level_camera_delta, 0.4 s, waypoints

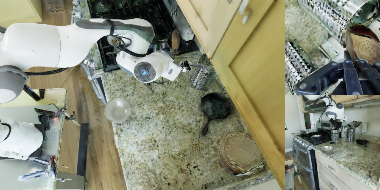R 138 720 570, 37 62 69, -25 -65 72, 6. Camera 945, 0 90 44, 100 -1 0

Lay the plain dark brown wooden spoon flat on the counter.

R490440470500499501494
